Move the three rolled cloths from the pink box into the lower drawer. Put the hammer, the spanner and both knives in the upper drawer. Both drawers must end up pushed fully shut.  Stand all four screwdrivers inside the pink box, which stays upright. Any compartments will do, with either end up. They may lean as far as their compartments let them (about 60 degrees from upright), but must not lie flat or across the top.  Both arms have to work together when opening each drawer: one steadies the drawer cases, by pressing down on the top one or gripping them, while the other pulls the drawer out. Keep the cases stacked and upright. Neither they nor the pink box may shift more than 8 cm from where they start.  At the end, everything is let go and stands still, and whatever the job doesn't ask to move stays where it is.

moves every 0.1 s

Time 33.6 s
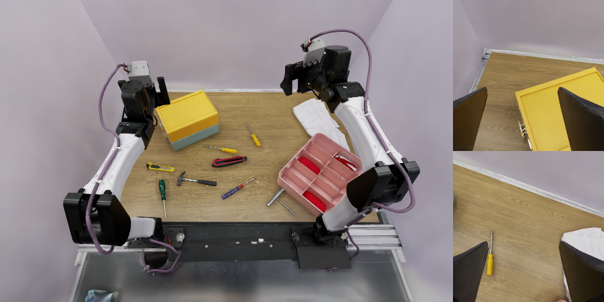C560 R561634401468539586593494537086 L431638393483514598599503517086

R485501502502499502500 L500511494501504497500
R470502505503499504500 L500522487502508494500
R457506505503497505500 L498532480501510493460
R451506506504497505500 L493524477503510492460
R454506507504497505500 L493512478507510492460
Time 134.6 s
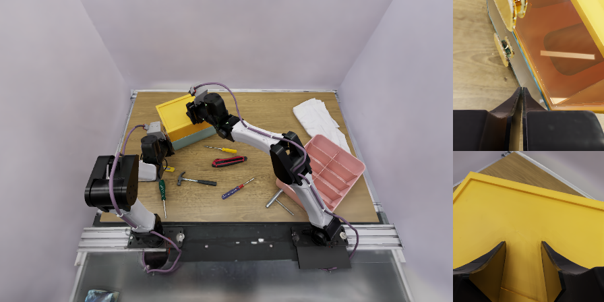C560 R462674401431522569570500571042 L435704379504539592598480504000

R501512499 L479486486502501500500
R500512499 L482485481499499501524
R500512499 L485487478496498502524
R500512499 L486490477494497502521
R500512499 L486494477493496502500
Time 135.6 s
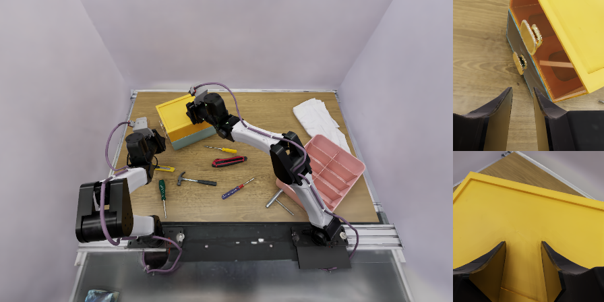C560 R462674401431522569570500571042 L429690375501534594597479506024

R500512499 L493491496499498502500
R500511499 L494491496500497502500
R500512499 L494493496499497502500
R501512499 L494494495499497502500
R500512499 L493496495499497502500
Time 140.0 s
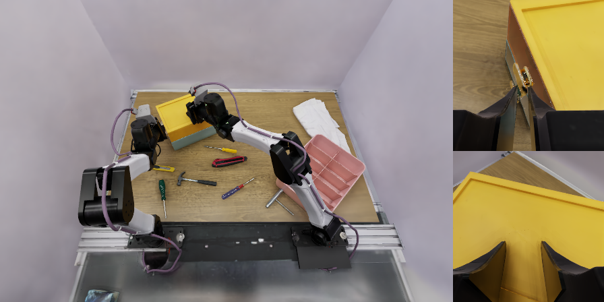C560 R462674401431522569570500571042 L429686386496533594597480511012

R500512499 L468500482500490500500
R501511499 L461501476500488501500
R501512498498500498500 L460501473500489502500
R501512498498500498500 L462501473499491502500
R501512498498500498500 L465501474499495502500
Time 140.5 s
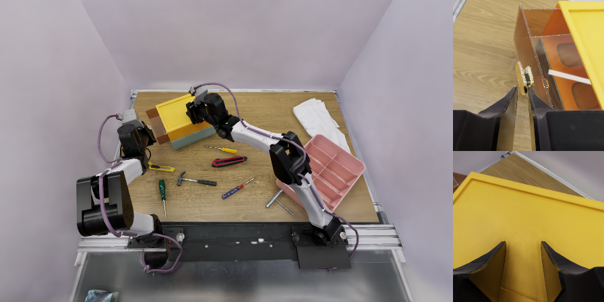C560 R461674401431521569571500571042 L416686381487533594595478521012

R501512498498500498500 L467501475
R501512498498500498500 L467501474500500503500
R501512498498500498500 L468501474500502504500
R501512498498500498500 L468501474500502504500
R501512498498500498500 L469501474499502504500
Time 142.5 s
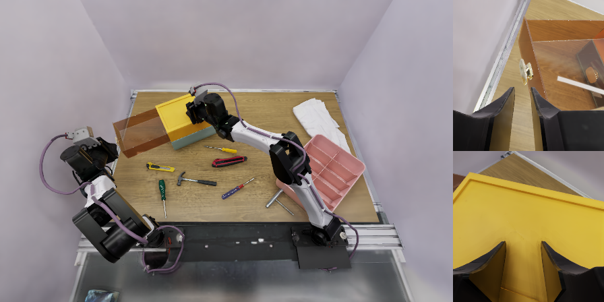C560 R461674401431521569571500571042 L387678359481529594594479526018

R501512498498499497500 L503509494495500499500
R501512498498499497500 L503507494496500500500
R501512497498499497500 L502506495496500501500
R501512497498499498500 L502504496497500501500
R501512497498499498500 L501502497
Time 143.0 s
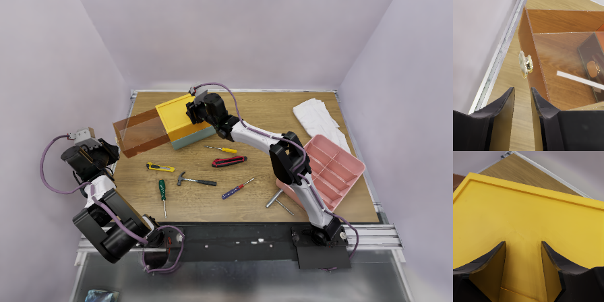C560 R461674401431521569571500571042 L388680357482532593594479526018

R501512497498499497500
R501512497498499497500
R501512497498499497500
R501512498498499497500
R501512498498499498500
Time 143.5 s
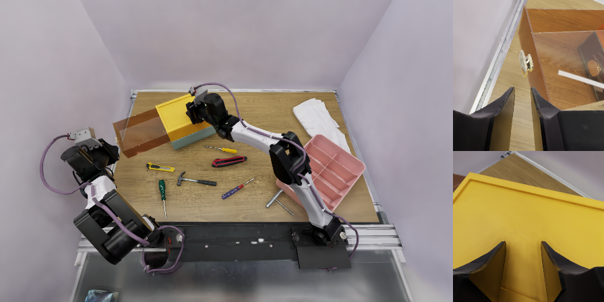C560 R461674401431521569571500571042 L388679357481533593594480526018

R502503496496499496500 L504492494497500497500
R503494495495499495500 L508484488495500494500
R503487495496499496500 L507476487491496496500
R503479495497499497500 L503473488489491500500
R501473496 L514483493484487501512
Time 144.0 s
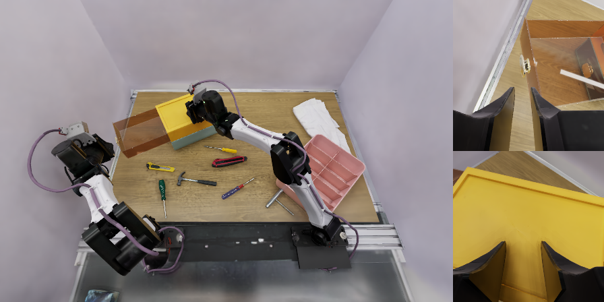C560 R462675401432528568571500571042 L388669354476536590593482532020

R501467497 L526493497480484500512
R500461498502499502500 L536498501480484500509
R498456499504499504500 L534497501481483500500
R496454500505499506500 L520500496485483500500
R496451502507499507500 L518499498487485500500
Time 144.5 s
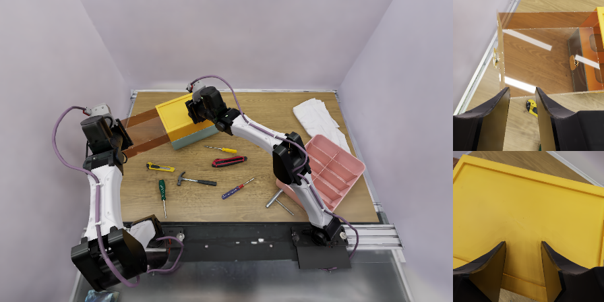C560 R464675400435537566571499570042 L404663358469550581592493539030

R495447503508499508500 L519500500488486500500
R494443503508499509500 L523499504489488500500
R493443504509499510500 L518500504492491500500
R492439504511498511500 L511501503494492499500
R491436505512498512500 L508502504496494499500
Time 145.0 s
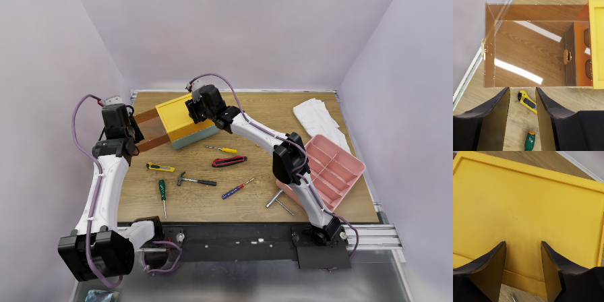C560 R465675399436542565571499570042 L412661360462557573589500546030

R491434506512498513500 L510500507497496499500
R490432506513498514500 L513499509
R490431506513498514500 L511499508499498499500
R489429506514498515500 L508499507499498499500
R489429507514498515500 L505501505
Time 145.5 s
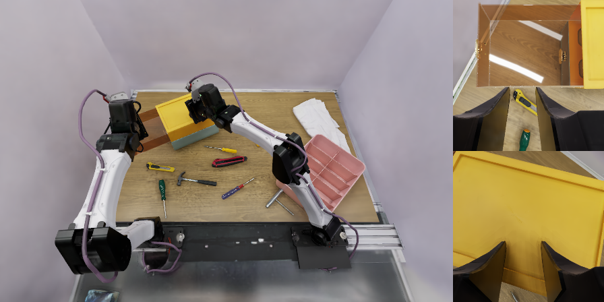C560 R465675399437543564571499570042 L416659361462558572589501546030

R489429507514498515500 L502502505
R489429507514498515500 L501503504
R488429507515498515500 L501503504
R488429507515498516500 L501502504
R489429507515498516500 L501502504
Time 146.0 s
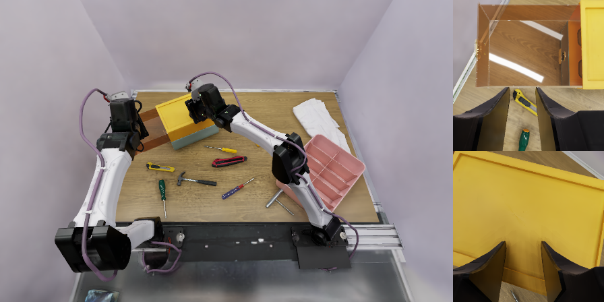C560 R465675399437544564571499570042 L416659362462558572589501546030

R489429508515498516500 L504501505
R489429508515499516500 L506500504500500499500
R489430507515499515500 L507498505
R491439505513499514500 L506497504
R493448504511499511500 L503498503
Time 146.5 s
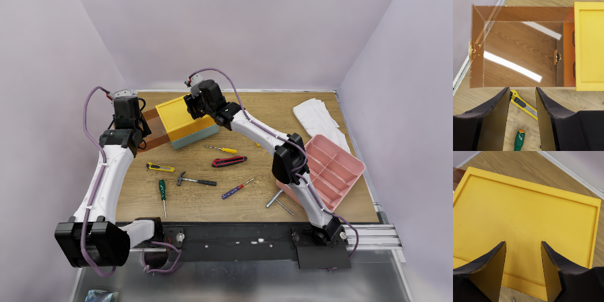C560 R464668400435538566571499570042 L419659364462558572589500546030

R494453503510499511500
R494453503510499510500
R495456502509499510500
R495457502509499510500
R495458502509499510500
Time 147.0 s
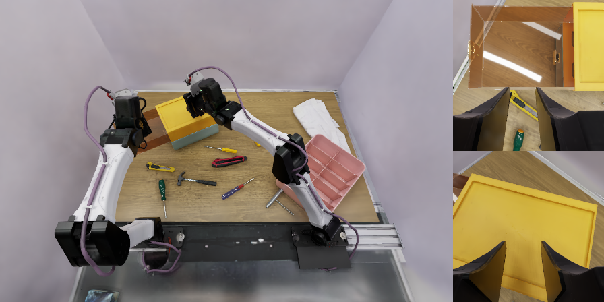C560 R463664401434534567571499570042 L419659364462558572589500546030

R495463502508499509500
R496476502505499506500
R497494501502499503500
R497508501
R499512501
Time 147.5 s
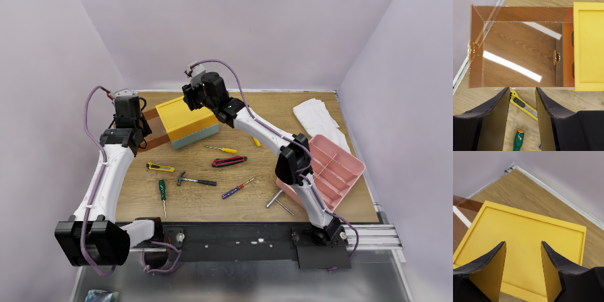C560 R462653401431523569570500571042 L419659364462558572589501546030

R499514501
R500514501498500498500
R500514501498501498500
R500514501498501498500
R500514501498501498500
R500514501498501498500
R500513501498501498500
R500512501
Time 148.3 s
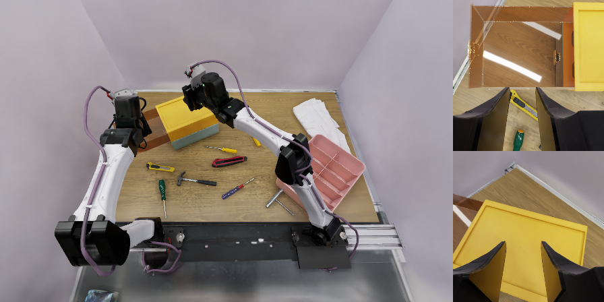C560 R462654401431524568570500571042 L419659364462558572589501546030

R500510501
R500509501
R500507500
R500504500
hold
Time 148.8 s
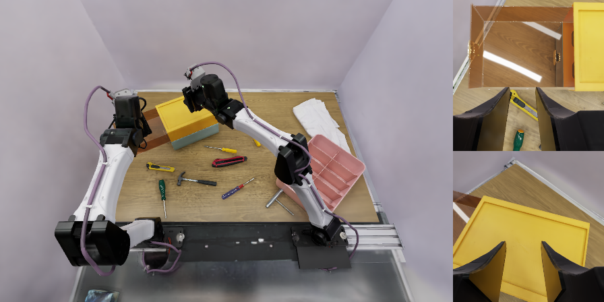C560 R462656401431526568570500571042 L419659364462558572589501546030

hold
hold
R506500491499495499500 L507509490497494497500
R512501482498490499500 L514518479495487494500
R513498481498489499500 L515520478495486494500
R519477476500487502500 L519524475493484492500
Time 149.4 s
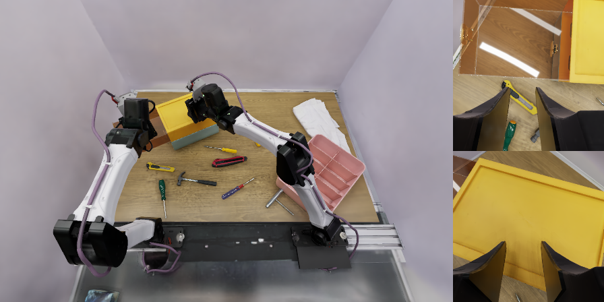C560 R464671396431538561567502575042 L424661361460562567585498552030

R524456478504486504500 L520527473492482491500
R529452477505486504500 L522530472491483490500
R530457477504485504500 L525530473491483490500
R530470474503483503500 L522527474491482490500
R532484471501482500500 L523525475491481489500
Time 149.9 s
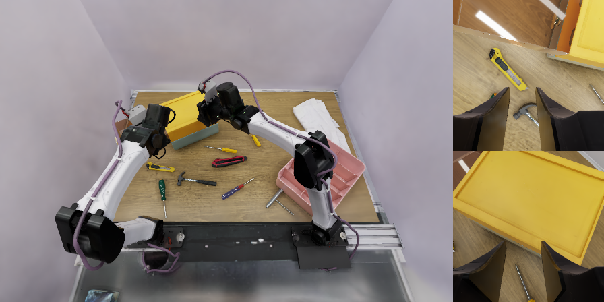C560 R474668388424540552558504581042 L433670354458572556576494565030

R523485477501485501500 L514518480493485492500
R521487479502485501500 L514517480494485493500
R522491478501484501500 L516518478493486494500
R528500473499483499500 L523521477492486493500
R529504476499483499500 L526524476491485492500
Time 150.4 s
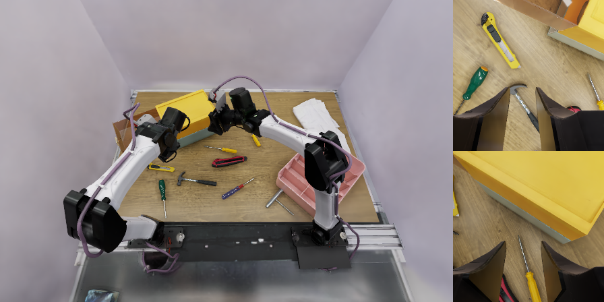C560 R485676380420547537545507589042 L443677348459581542563492577030

R528507477499483499500 L526524475491484491500
R526511477499483500500 L528524474491484490500
R517502481500486501500 L520518478492488492500
R516503483499487501500 L521519478491488492500
R513502485500487501500 L523521478491488491500
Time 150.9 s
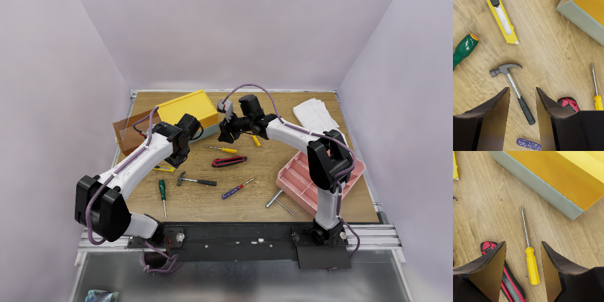C560 R494686375419553524534511593042 L452684344461586532550491586030

R515509485498487501500 L526523476490489491500
R514509486498489500500 L522520477490492493500
R510508490497491500500 L515519477490492494500
R506507493497492500500 L511519478489493495500
R505509494497493500500 L509520477489494496500
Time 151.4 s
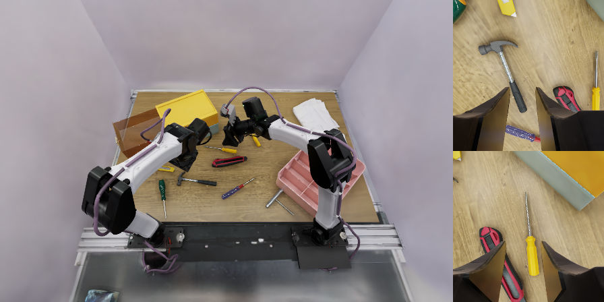C560 R497691373418555517528512595042 L461689341466591525542490590030

R505510496496494500500 L507520477488496497500
R504506497497495501500 L505519477489497498500
R503501497498495502500 L502517478490498499500
R501497498499495503500 L499518479490498500500
R500495498499496503500 L497519479490498500500
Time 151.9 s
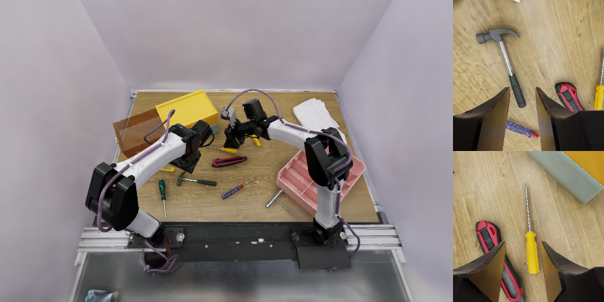C560 R498695372419557515527514595042 L464692340469593520538492592030

R500495498499496503500 L495521480489497500500
R501495498499496502500 L494520480490497501500
R501495498499496502500 L494517482491498501500
R500495498499497502500 L495514482492499501500
R499494499499498502500 L495512483492499501500
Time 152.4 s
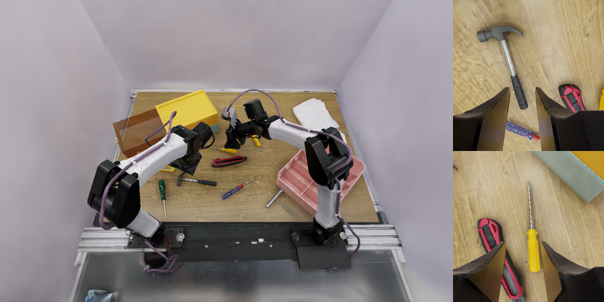C560 R499695372418556512524515596042 L464694339469594518537494593030

R498494500 L495511482492499501500
R498494501 L494511482492499501500
R499496502 L494511482492500501500
R500498502 L494509484493500501500
L496505489495500501500
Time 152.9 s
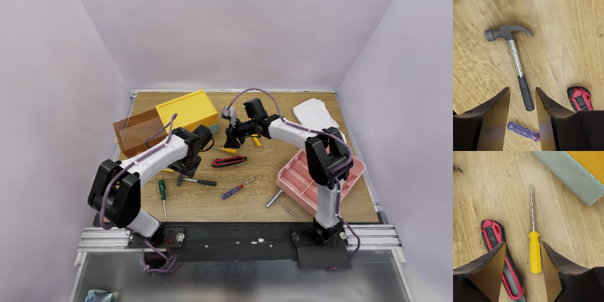C560 R499694372417555511523516596042 L464697336469594513536499593030

L497502493497500501500
L497500496
L497500497
L498500499
hold
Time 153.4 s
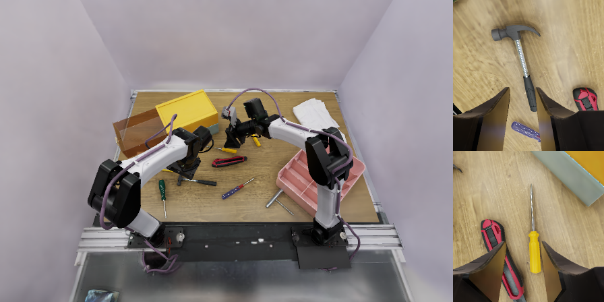C560 R499694372417555511523516596042 L463697334469594511536501593030

hold
hold
R503511503502498501500 L499513505502500499500
R506522505504496501500 L500526510505499498500
R508533505503496501500 L499535509504499498500
R508542501501497500500 L501536511504500498500
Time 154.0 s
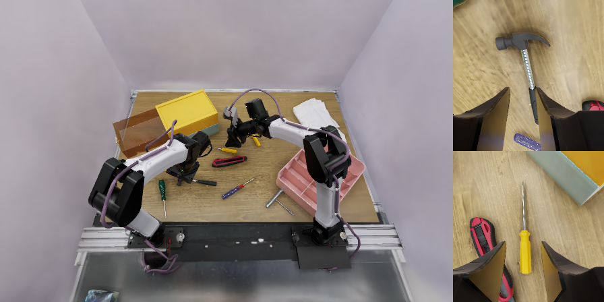C560 R500698375417554512522513597042 L461705333468594509535503594030

R506542495 L504529512505500498500
R503537492 L505524512505501498500
R502531491499497501500 L505520509504501498500
R503528491499498501500 L503519506502501499500
R503522491 L503514505
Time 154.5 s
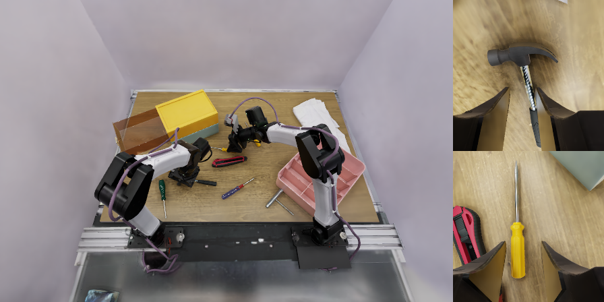C560 R502709374417555510521514597042 L460713333467594509534503594030

R503517491 L503508506
R502511492 L502508505
R501508492 L502508505
R502509491 L502508505
R502508492 L502508505
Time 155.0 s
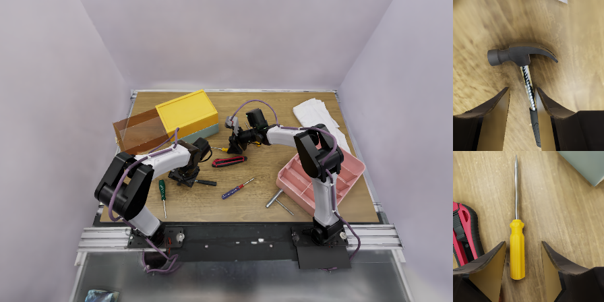C560 R502711374416554510520513597042 L460713333467594509534503594030

R502506493498499499460 L502508505502501500470
R502506493497499498460 L502508505502501500470
R502505494497500498471 L502508502500501500481
R501505495498500498484 L500507498499501501493
R501504496498500498484 L500507498499501501493
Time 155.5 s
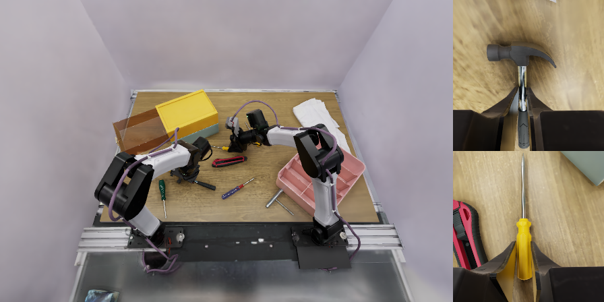C560 R502711373416554510520513597017 L461714335469594512535500594008

R502504496498500498484 L499507498499501501493
R503504497498501498490 L499507498
R503504498 L500507498
R504494495496501497490 L496495492496501502493
R505484491494501496490 L492483486493501504493
R504468492494501496490 L492467488494501504493
R501453495496501497490 L494452491495501503493
R495442506503501501490 L503446506502501499493
R489433516509501504490 L507447514507501496493
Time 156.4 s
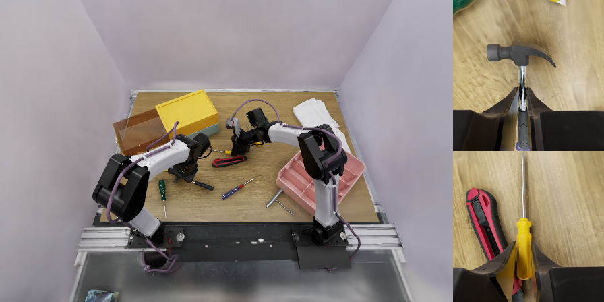C560 R505708368420561502521525595017 L460705332466594506534506594008

R486437520513500506490 L504461509506501496493
R486446520513500507490 L502474505504501498493
R488458516512500506490 L501482502503501498493
R489464515511501506490 L502484504503501498493
R489464516511501506490 L503484506504501498493
